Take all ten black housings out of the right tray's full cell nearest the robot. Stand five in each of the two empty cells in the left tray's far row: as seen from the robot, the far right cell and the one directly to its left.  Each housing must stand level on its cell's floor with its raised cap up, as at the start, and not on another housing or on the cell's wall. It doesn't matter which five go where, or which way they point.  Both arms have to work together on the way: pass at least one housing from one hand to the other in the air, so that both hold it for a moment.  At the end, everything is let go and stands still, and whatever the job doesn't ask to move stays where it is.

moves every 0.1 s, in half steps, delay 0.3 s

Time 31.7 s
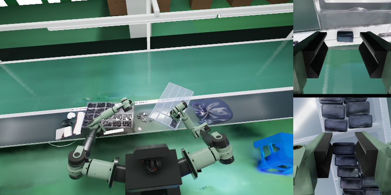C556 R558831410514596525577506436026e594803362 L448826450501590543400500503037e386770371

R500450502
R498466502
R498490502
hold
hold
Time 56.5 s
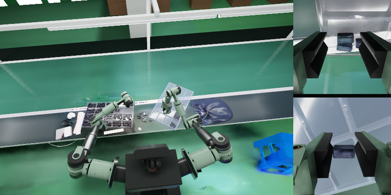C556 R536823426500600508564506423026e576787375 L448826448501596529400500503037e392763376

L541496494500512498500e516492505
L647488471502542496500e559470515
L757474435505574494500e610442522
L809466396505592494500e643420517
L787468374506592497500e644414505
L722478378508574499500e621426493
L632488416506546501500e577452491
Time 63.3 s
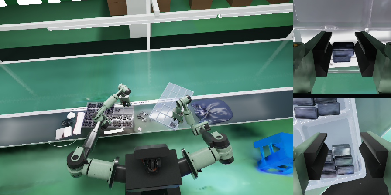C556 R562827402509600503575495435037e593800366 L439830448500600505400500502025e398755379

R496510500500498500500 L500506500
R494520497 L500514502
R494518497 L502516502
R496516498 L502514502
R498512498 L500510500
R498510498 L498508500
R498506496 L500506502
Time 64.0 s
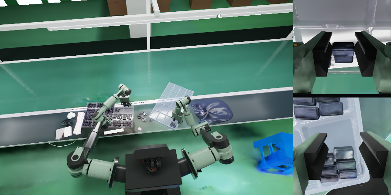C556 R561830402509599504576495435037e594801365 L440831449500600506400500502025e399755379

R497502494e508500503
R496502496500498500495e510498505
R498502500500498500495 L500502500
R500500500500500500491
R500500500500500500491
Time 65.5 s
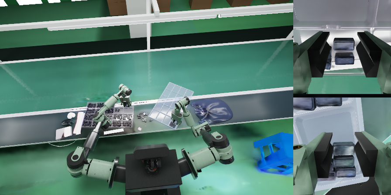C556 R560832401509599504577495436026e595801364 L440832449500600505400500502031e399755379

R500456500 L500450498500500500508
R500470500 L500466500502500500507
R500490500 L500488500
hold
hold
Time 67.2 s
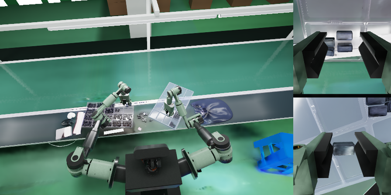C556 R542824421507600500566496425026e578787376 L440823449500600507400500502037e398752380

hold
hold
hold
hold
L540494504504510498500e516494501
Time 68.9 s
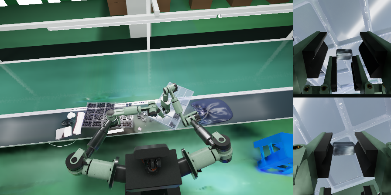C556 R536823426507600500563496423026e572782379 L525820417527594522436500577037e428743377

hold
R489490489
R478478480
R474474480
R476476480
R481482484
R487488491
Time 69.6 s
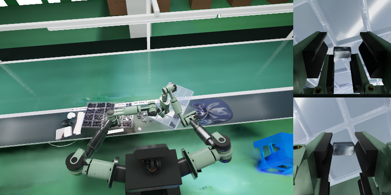C556 R533820424506600500563496423026e570781378 L524819417527594522436500577037e428743377

R494494495
R496498498
hold
hold
hold
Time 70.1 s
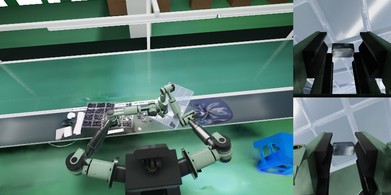C556 R529817421506600500563496423026e566780378 L524819417527594522436500577037e428743377

hold
L502500500500500500495
L500500500500500500495
L500500500500500500495
L500502500500500500491
L500502500500500500491
L500500500500500500491
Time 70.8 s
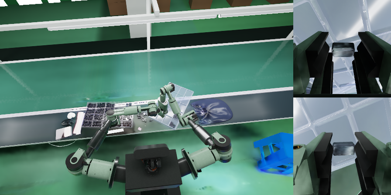C556 R529817421506600500563496423026e566780378 L524819417527594522436500577033e428743377

L500500500500500500491
L500500500500500500495
R502500500500500498514 L500500500500500500495
R500498498500500498513 L500500500500500500495
R504494502500500500510 L500500500500500500506
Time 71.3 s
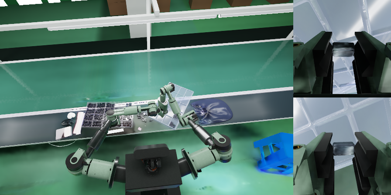C556 R529817421506600500563496423026e566780378 L524819417527594522436500577025e428743377

R506492505
R526476522
R545458538
R532470527
R507492507
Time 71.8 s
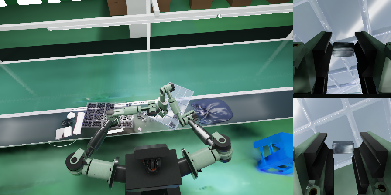C556 R530815421507600500564496423037e566779379 L524819417527594522436500577025e428743377

hold
hold
hold
hold
L476498526498490502500e492504501
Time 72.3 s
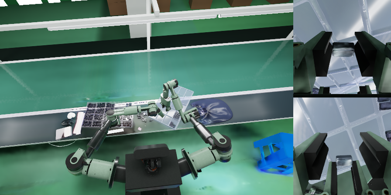C556 R535810426507600501563496422037e569775383 L524819417527594522436500577025e426743378

L401496589492462503500e463518507
L302506643483430507500e429534512
L220532645475410512500e407546512
L190554598467408513500e403548505
L221560539467422513500e414544500
L319546501475450510500e444528497
L426520497489480505500e478512498
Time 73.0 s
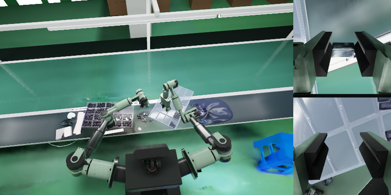C556 R535810426507600500563496422037e569775383 L479822444509598518406503533025e415749379

L488504499
hold
hold
hold
R506504497e506506499
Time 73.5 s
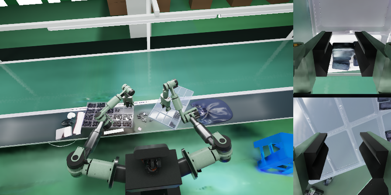C556 R535810426507600500563496422037e570776382 L447830447500600505400499502025e404754379

R519518488502496502500e521528488
R537536473505490507500e543556472
R552552457505488507500e560576457
R561556443508488505500e569582446
R566554434508486503500e572580438
R563548431508484501500e566570438
R550536440506488501500e555552447
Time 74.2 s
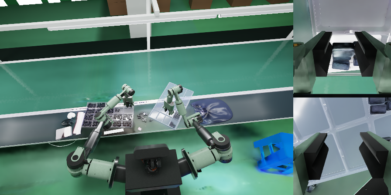C556 R543818419503600505569502428037e578787376 L447830447500600505400499502025e404754379

R532522463504494500500e535530467
R513508485e513512487
R502502496
hold
hold
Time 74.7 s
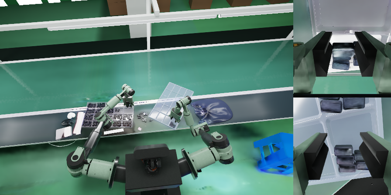C556 R555827405501599510576506435037e591801364 L447830447500600505400499502025e404754379

hold
R496510500 L502506500
R490520497500498500500 L502514502
R492520495 L502514502
R496516496 L500512504
R498512498 L500510502
R498510498 L500506500
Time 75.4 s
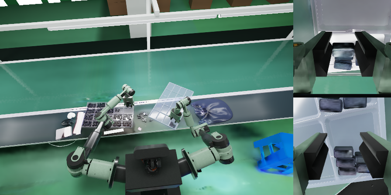C556 R554829405501599511576506435037e592802363 L448831447500600506400500502025e404755379

R496506498 L500504502
R496502496 L500502504
R498502498500500500495 L502502502
R500502500500500500495
R500500500500500500491
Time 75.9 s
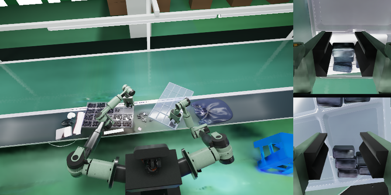C556 R554832405501599511576506436037e592803361 L447833448500600505400500502025e405755379

R500500500500500500491
R500500500500500500491 L500500500500500500514
R500500500500500500491 L500500500500500500505
R500500500500500500495e509496507 L500498500
R500500500500500500495e509496507 L498496500
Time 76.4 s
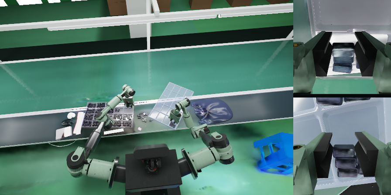C556 R553832404501599511576506436026e592803361 L447833448500600505400500502026e406755379

R498496498500498500495 L500488500
R500494500500500500506 L500484498
R500494502 L500484498
R502494500 L500484500
R500494500 L500488500
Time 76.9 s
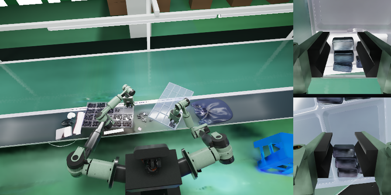C556 R553832404501599511577506436026e593803361 L448833448500600505400500502031e406754379

R500476500 L500470498500500500508
R500456500 L498450496500500500508
R500470502 L498464500502500500506
R500492502 L500490500
hold
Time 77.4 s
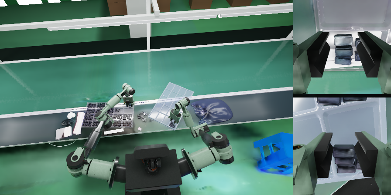C556 R553830404502599510576505436026e592802362 L448828447499600505400499502032e405753380

hold
hold
hold
hold
R491498511500502500500e493494507
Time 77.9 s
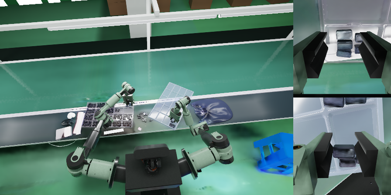C556 R553825404501599511577506436026e590800365 L448823447500600507400500503036e404751380

R470494539498510502500e474482520
R447492569498516504500e453466532
R432490586498518504500e440454539
R432488584498518504500e438450539
R441490569498514502500e447454531
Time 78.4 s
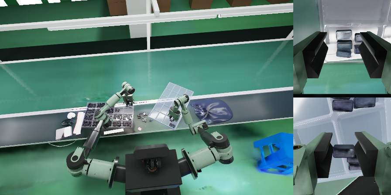C556 R549825410501600509573505432026e588797368 L448823447500600506400500503036e404751380

R462494541500508500500e466468519
R484496517e485488507
R498498504
hold
hold
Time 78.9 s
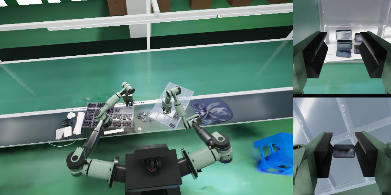C556 R536823426500600508564506424026e576788375 L448823447500600506400500503036e404751380

hold
L536494503504510496500e510496501
L630480502519536494500e538484499
L737468476531568489500e571474496
L805468419533590487500e591468492
L798488365527594488500e596466487
L737506343519582492500e582472483
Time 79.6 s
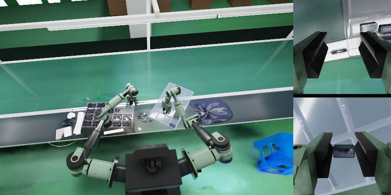C556 R536823426500600508564506423026e575787375 L466821447505599515402501521036e409749380

L639512382511552495500e551482489
L551506450504520498500e521492494
L509502493
hold
hold
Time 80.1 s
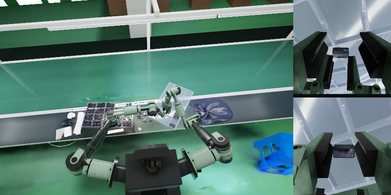C556 R536823426500600508564506423026e575787375 L524819418527594522435500576036e427743377

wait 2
R491490491
R480478482
R476474480
R476476482
R481482486
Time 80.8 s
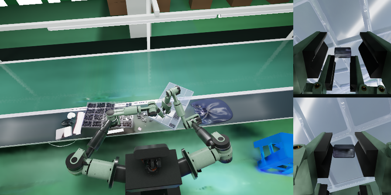C556 R535822425500600508564506423026e574787375 L524820417527594522436500577036e427743377

R489488489
R495494493
R496496498
hold
hold
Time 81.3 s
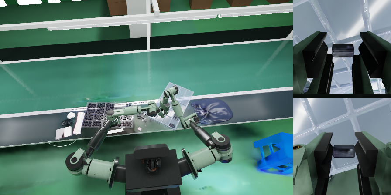C556 R530817421500600508564506423026e570785375 L524820417527594522436500577036e427743377

hold
hold
R500500498
R498500498
R498498498
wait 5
L500500500500500500495
L500500500500500500495
L500500500500500500495
L500500500500500500491
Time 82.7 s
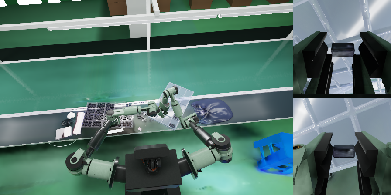C556 R530817421500600508564506423026e569785375 L524820417527594522436500577036e427743377

L500500500500500500495
L500500500500500500491
L500500500500500500491
L500500500500500500495
R500500500500502500514 L500500500500500500495
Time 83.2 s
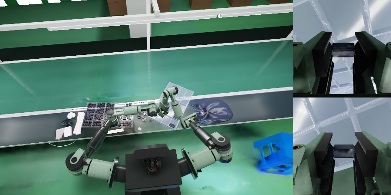C556 R530817421500600508564506423026e569785375 L524820417527594522436500577026e427743377

R500500500500502500513 L500500500500500500495
R502496502498500500510 L500500500500500500506
R506492505
R526474522
R545458536
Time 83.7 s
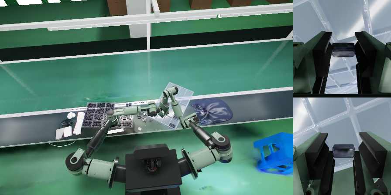C556 R530816421500600508563506423037e570784375 L524820417527594522436500577025e427743377

R530472527
R507492509
hold
hold
hold
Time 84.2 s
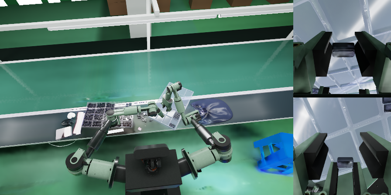C556 R536810426500600508563506423037e572780380 L524819417527594522436500577025e426744378

L467500527498490500500e480508504
L377506593494462497500e424534513
L253522658490432499500e358562515
L318522606492454501500e401544507
L266534595492444503500e386548494
L157544605489420505500e337564479
L243538569491444509500e387542482
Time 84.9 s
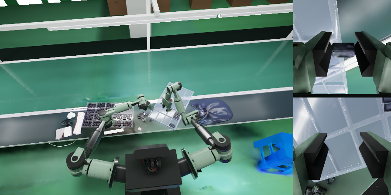C556 R535810426500600508563506423037e572780380 L494821438520595526416503555025e409750379

L293530527493456507500e414530478
L318522515495460506500e422528477
L381516507495478506500e451514485
L482506498
hold
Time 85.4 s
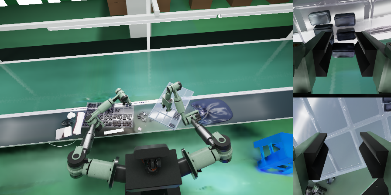C556 R535810426500600508563506423037e572780380 L432829455503597525400501508025e384761376

hold
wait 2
R511508491500498498500e509512495
R539530465498492496500e530538481
R569554432497486494500e556566461
R591568406495482489500e573580446
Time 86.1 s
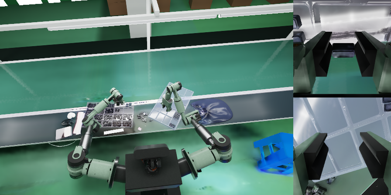C556 R536810426500600508563506423037e574782379 L423831455500597524400499502025e378762374

R596568394495480488500e578576439
R583556403495482489500e568562442
R554534433495488493500e544538460
R523514472e518514484
R505504494
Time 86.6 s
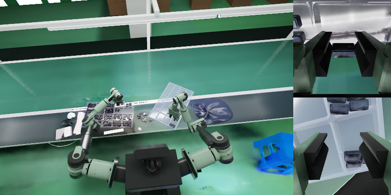C556 R554824405507600505575498433037e586796369 L423831455500597524400499502025e378762374

hold
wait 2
R496510498 L500510502
R492522497500502500500 L500520504
R494520495 L500522502
R498516496 L500518502
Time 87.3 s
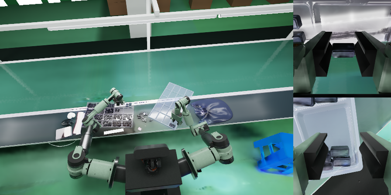C556 R559828399509600503577495436037e591801364 L423831456500597524400499502025e378762374

R498512498 L500514502
R498510498 L500512500
R497504494 L500508502
R495502491 L500504504
R494502495500500500495
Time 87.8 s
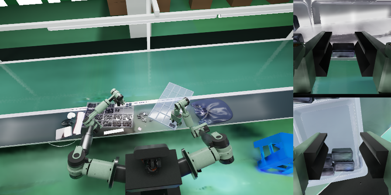C556 R558831399509600504577495436037e592802362 L424835456501597524400500502025e379764374

R498502498500500500495e510498505 L500502500
R500500500500500500491e511498507
R500500500500500500491
R500500500502500500491 L500500500500500500514
R500500502502500500491 L498498500500500500505
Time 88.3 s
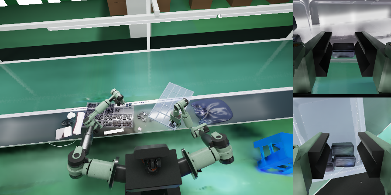C556 R557832397509600503577495436032e592803362 L423836457500597524400500502025e379764374

R500500502500500500491 L498496500
R500502500500500500495 L500496500
R500498502500502500495 L500490498
R500494502500502500495 L500484496
R500492500500500500506 L498484496
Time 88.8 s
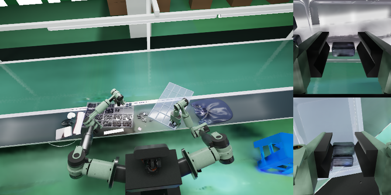C556 R557832397509600504577496436026e592803362 L423836457500597524400500502032e379764374

R500492500e507492513 L498486496
R500494500e509492513 L500490496
R500476500 L501470492500500500508
R500458500 L499452488500500500508
R500472502 L499466494500500500507
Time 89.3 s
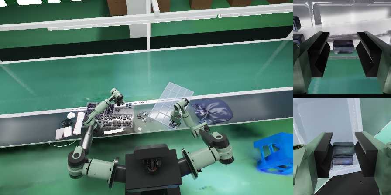C556 R557831397509600504576496436026e593802363 L423833456500597524400499502031e379763374

R500492502 L500490498
hold
hold
hold
R493498507e494496503
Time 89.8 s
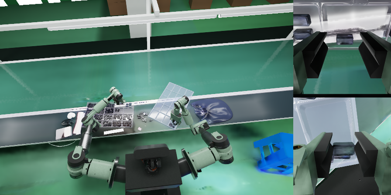C556 R557825397509600504577495436026e591799367 L424826454501597524400500503037e377761375

R477496528500506502500e481488512
R459494554500512504500e466476523
R445492573500514504500e453464532
R438490581498514504500e445456535
R438490583498514502500e443452535
R441492575498512502500e443450531
R448494562498510500500e452454524
